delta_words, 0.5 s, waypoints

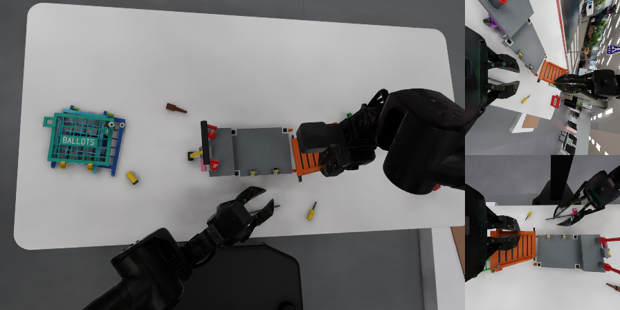R 344 722 99, 2 99 -17, -8 17 98, 7. L 225 794 28, 75 48 46, 58 -16 -80, 26. Camera 843, 17 97 16, 98 -18 0

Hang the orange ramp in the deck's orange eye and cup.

R left 3 down 4 away 6 close 7 L right 1 up 1 away 2 tipaway 0 close 1
